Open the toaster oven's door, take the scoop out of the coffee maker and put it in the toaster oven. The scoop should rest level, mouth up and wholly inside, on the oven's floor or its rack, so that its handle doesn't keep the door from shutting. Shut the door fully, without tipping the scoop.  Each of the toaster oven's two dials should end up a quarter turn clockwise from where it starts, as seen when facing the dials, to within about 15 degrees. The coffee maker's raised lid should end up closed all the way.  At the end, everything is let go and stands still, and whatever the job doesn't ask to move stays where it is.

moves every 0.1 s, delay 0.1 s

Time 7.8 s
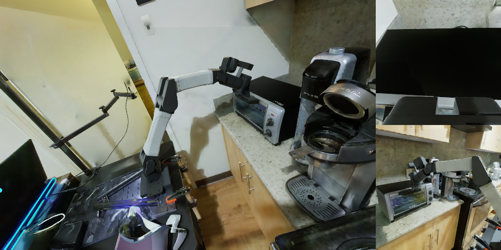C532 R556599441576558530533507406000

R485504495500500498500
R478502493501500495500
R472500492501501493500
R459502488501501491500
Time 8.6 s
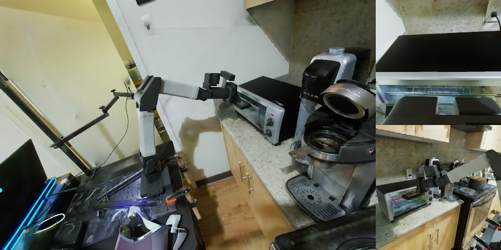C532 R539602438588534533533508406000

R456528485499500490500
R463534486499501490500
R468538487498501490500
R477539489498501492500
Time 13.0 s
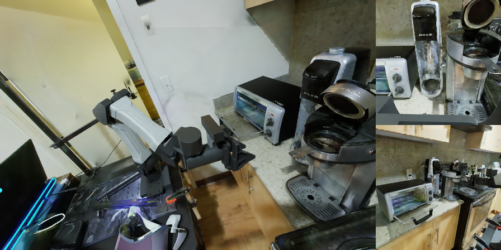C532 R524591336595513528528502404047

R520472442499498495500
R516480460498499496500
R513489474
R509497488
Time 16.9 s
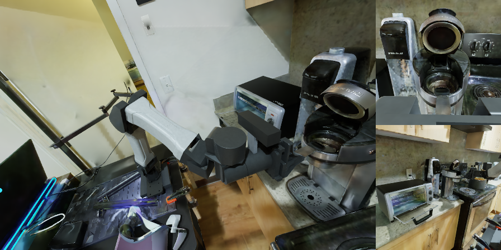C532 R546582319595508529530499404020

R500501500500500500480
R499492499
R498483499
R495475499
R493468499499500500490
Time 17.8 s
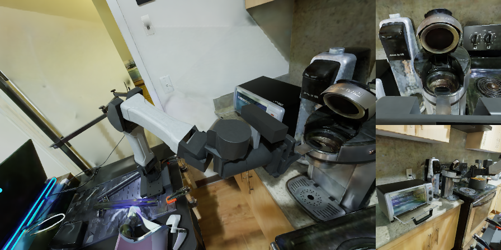C532 R544579320594515530529507404020

R446444491493497490490
R431453486493497490490
R435475498494498493490
R445495513495498496490
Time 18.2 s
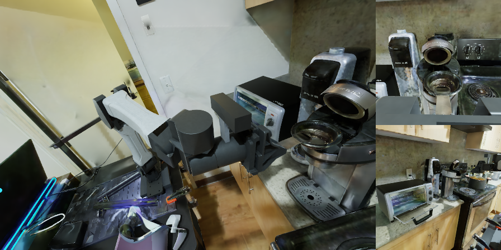C532 R530566314596509526526501404020

R461510536496499496490
R471515552496500496490
R479519563497502496490
R487522571499503497490
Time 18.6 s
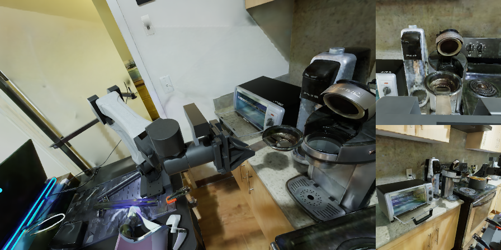C532 R518572324596508526526498403020

R492525571500504498490
R494528567501506498490
R495527564501507497490
R495527563502508497490
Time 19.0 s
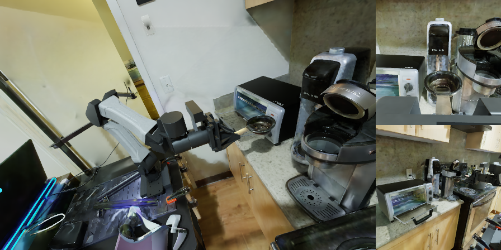C532 R517582352595506529530496405020

R496526562503508497490
R498525560504509497490
R498528558504510499490
R499537557504510502490
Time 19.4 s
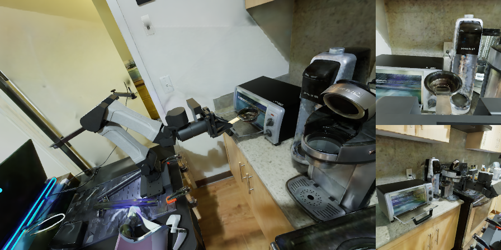C532 R517589380595499532532496405020

R498545556503510504490
R498547555503509505490
R496548555501508506490
R498544557500506506490
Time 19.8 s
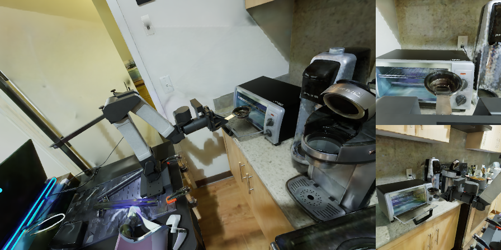C532 R516604406595502532532499405020

R504530548500504502490
R509519539501502499490
R517514522501502499490
R523513513500501500490
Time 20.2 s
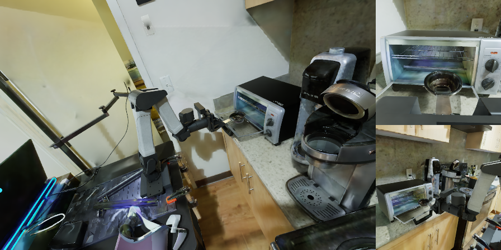C532 R516620424594510533533498406020

R529502508
R532494507502501497490
R525490502503501497490
R514492500502500498490
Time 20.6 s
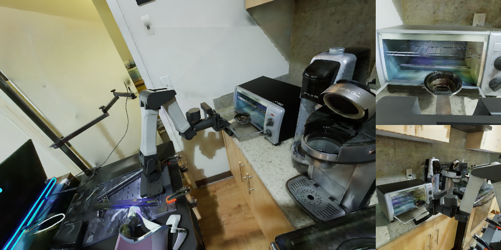C532 R523623427595510531531498405020

R506495500
R505495500
R505494500
R505494500
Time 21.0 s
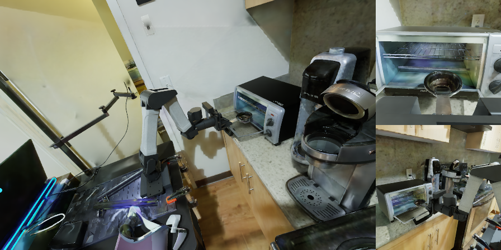C532 R525622427595509530531498405020

R504494500
R502495501
R501496501
R501497501
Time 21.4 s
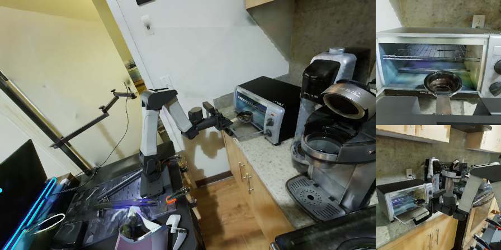C532 R525622427595509531532498405020

R501497500
R501497500
R500498499
R500497500
R500498500
R500498500
R500498500
R500498499
R500498500
R500498500
R500498500
R500498500
R510501503499499501490
R520505506499498502490
R533504509
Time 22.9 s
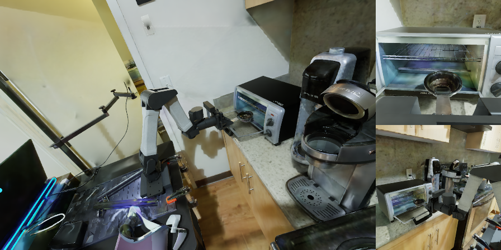C532 R527621427594509531532498405020

R538508511
R539516512497498504490
R538519512497498505490
R539516512498498503490
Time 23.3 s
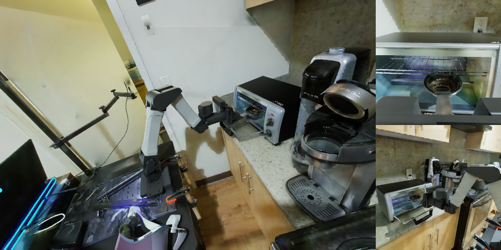C532 R541619430595509531531499405020

R540514511498498502490
R541515511498498502490
R540515511498498502490
R534518510
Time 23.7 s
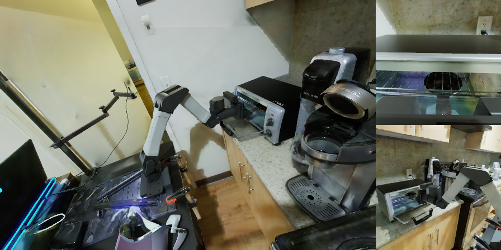C532 R556619434595509531531500405020

R527521508499498501490
R522527507
R522527506
R517522503
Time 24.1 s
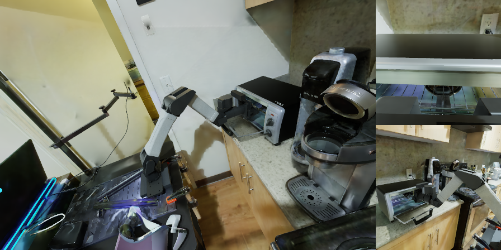C532 R565622437594509532532500405020

R513518502499500501490
R509516500
R507517500499500501490
R505514499
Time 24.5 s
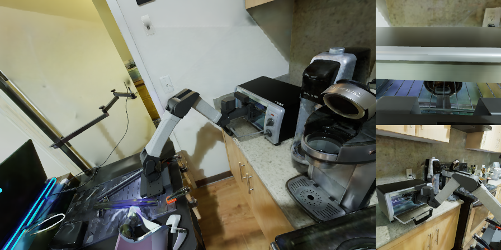C532 R567626438594511532532500405020

R504513498
R504512498
R504512498
R504512498
R504512498
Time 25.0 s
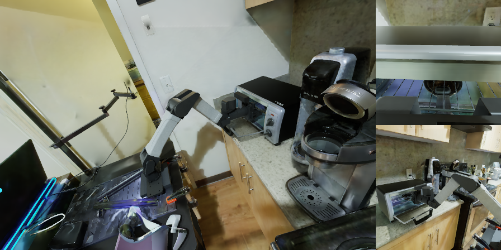C532 R568626438594511532532500405020

R503511498
R501508499
R499507500
R497505502
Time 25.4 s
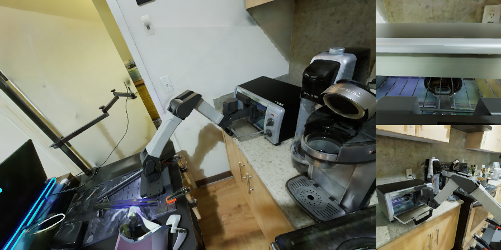C532 R569628437594511531531500405020

R497504502
R497503502
R497503502
R497503502
R497503502
R498503501
R498503501
R498503500
R498503500
R499503499
R499503499
R499503499
R498503500
R499503500
R499503499
R499503499
R499502500
hold
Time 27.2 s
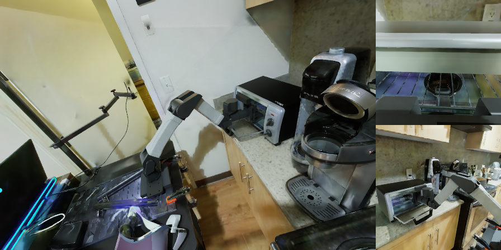C532 R569629437594511531532499405020

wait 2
R500500500500500500523
R500500500500500500523
R500500499500500500521
hold
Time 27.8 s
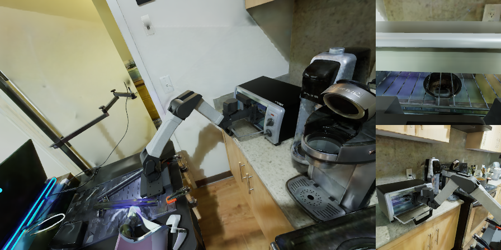C532 R569629437594511531532499405043

hold
hold
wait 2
R491495498
R482491495501500499500
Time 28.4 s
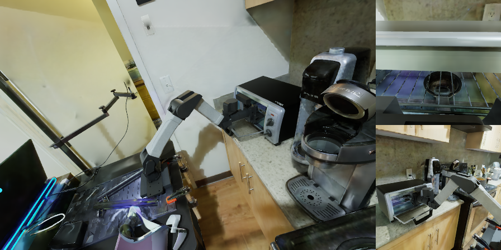C532 R569629436594511531532499405042

R475484492
R474466494503501495500
R463458491502500496500
R455452489502500495500
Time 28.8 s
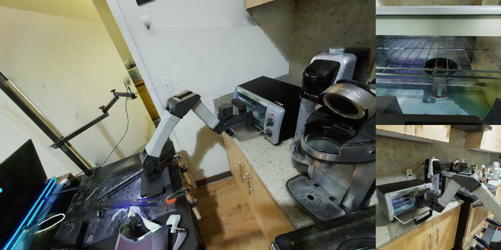C532 R559633432594514531532499405042

R445451483502500496500
R441453479502501496500
R439462473502501498500
R439469470502502499500
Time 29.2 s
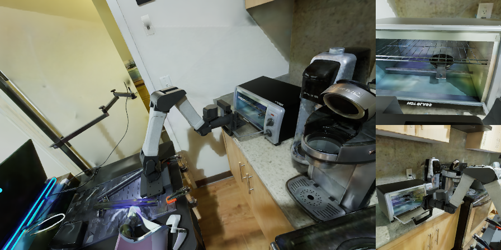C532 R538626426593516533534499406042

R443476470502501499500
R448479473502500498500
R465489479503499497500
R480499484503498497500
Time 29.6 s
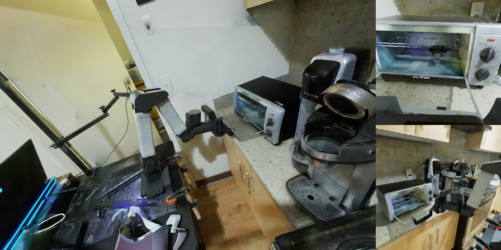C532 R518623415592519533534498406042

R496523483502498501500
R505546479499498505500
R504557476496500510500
R501550481496501510500
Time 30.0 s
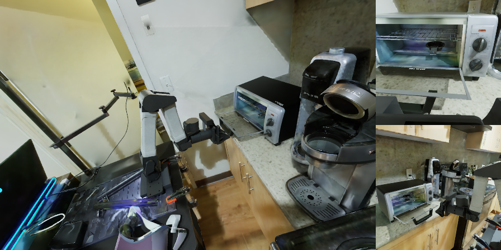C532 R515633408592521534535499406042

R504520492499500504500
R507503497
R510492500501500497500
R510492501501500497500
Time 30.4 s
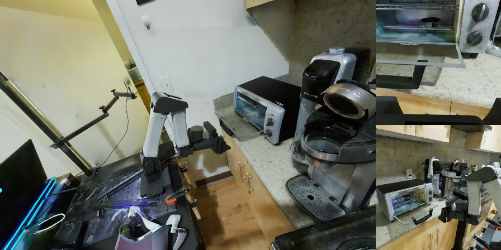C532 R513643405589530534535499406042

R510492500501501497500
R510492500501501497500
R510492500501501497500
R507494501
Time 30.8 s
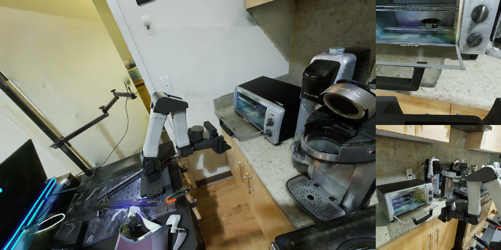C532 R514643405590529534535499406042

R504496501
R502497500
R501497500
R501498500
R501498500
R501498500
R501498500
R501498500
R501498500
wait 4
R511498503501500498460
